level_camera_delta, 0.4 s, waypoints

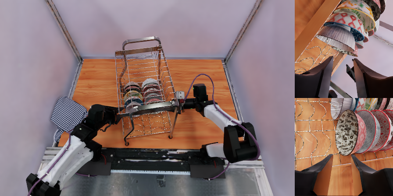R 107 824 428, -95 30 11, 5 -21 98, 32. L -160 811 393, 37 57 73, 11 -81 58, 39. Camera 961, -2 86 51, 100 2 0

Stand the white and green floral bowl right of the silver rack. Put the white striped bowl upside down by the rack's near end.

R427506481522500492499 L575506524504493502499
